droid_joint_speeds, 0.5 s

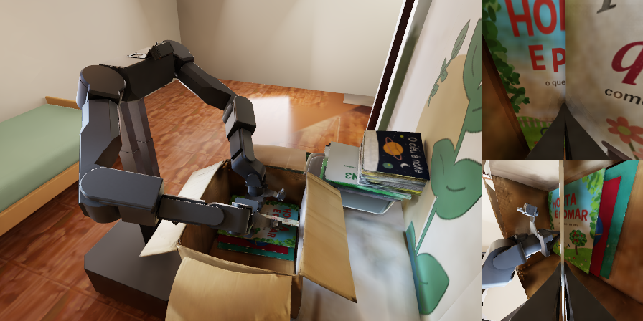R joints -59 47 72 -67 -122 0 70, 498 -235 155, -5 74 -68, 5 -67 -74, 3. L joints 63 11 -93 51 101 64 -49, 481 -93 41, 7 -2 -100, 7 -100 2, 0. Camera 682 -800 768, -29 77 -56, 94 35 0

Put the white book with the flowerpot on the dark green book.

[-0.01, 0.03, -0.07, -0.02, 0.02, -0.04, 0.07, 1.00, 0.23, -0.07, 0.03, 0.33, 0.05, 0.26, -0.15, 1.00]
